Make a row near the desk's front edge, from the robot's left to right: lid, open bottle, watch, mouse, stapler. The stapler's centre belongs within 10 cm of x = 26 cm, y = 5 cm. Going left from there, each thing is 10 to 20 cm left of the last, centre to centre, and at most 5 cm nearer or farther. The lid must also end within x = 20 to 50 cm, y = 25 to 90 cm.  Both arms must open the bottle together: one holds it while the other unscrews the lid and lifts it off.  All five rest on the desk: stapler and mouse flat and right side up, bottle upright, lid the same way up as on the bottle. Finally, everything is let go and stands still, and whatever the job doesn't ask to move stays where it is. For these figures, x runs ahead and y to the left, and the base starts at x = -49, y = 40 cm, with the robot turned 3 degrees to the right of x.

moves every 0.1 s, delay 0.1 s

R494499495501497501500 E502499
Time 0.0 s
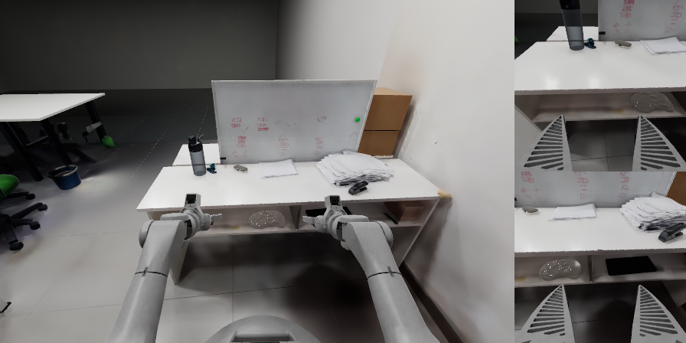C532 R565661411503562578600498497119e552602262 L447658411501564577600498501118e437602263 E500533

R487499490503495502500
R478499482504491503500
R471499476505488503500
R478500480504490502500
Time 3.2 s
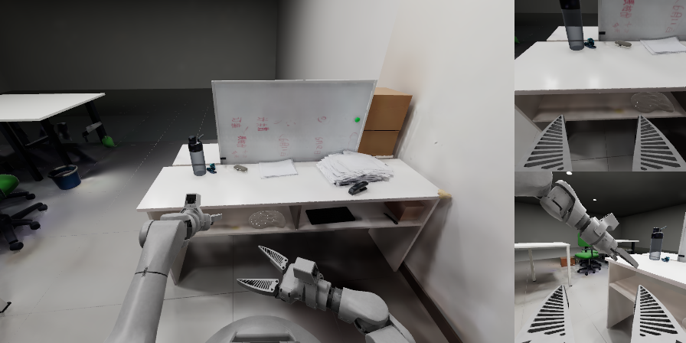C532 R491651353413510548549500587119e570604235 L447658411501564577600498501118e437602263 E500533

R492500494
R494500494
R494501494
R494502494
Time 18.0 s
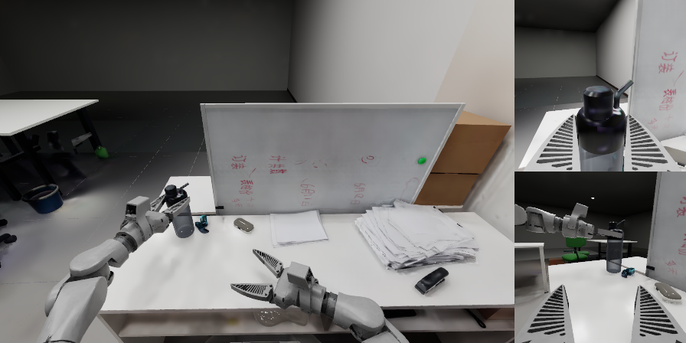C532 R488648347413510548548500588119e571601230 L427624403525516595597499475083e420595237 E500533

L500498501501500500460
L500495501
L500492500
L500486498
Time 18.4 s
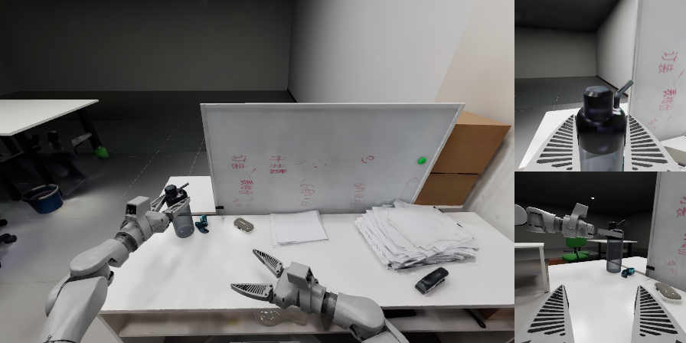C532 R488648347413510548548500588119e571601230 L428623403525516595597499475083e420595236 E500533

L499481497
L498480497
L498480497
L499486498
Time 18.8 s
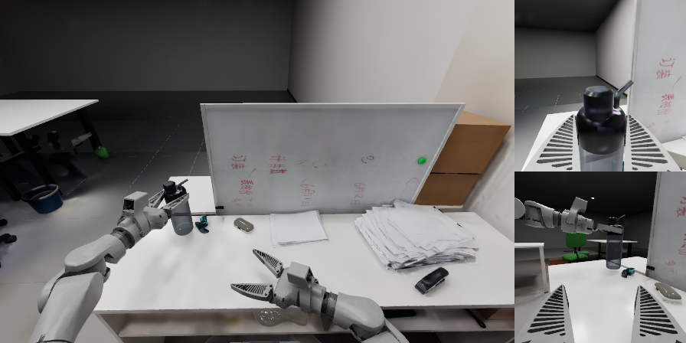C532 R488648347413510548548500588119e571601230 L427618402525517595597500475083e419595235 E500533

L500493499
L500496499
L500496500
L500495500
L500495500
L499496500
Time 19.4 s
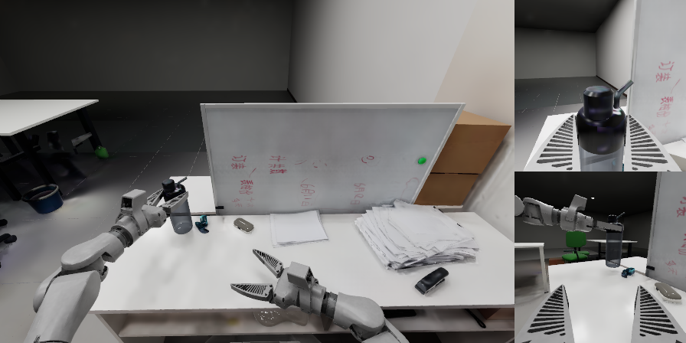C532 R488648347413510548548500588119e571601230 L427616401525516595597499475083e419595234 E500533

L499498500
hold
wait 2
L506497494500504500490
L512495488500508500490
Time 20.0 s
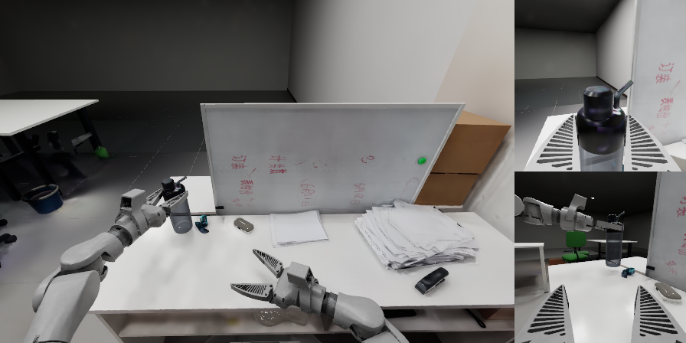C532 R488648347413510548548500588119e571601230 L428615401526516595597499474083e418594234 E500533

L519495481500513501490
L524495476500516501490
L516497482500512500490
L516500482500512500490
